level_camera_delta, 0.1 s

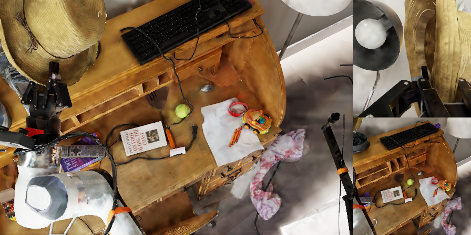R -282 666 415, 8 -37 93, 88 -42 -24, 22. Camera 1403, 0 91 40, 100 0 0

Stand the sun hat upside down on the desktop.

R507537469508501515478
